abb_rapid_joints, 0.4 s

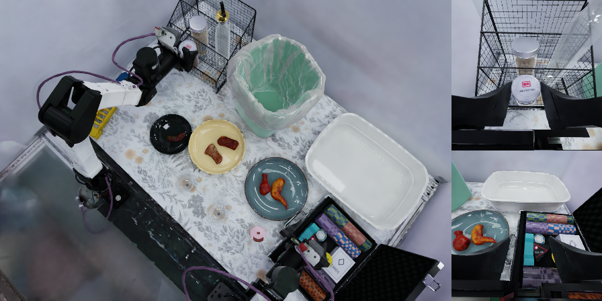R joints 1 81 4 69 5 -5, 327 -319 89, 98 -8 -16, -7 -99 11, 91. L joints 8 111 54 50 3 0, 530 376 139, 99 10 -11, 10 -99 1, 62. Camera 188 -95 963, 18 16 -97, 66 -75 0
T_ROB_R: MoveAbsJ [0.8,81.4,3.7,68.7,5.0,-4.6], vmax, fine, tool0;
T_ROB_R: g_MoveTo 91.4;
T_ROB_L: MoveAbsJ [8.2,110.6,53.8,50.0,3.0,-0.3], vmax, fine, tool0;
T_ROB_L: g_MoveTo 62.0;

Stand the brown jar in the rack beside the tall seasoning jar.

T_ROB_L: MoveAbsJ [8.2,110.4,53.9,49.9,3.0,-0.4], vmax, fine, tool0;
T_ROB_L: g_MoveTo 76.7;
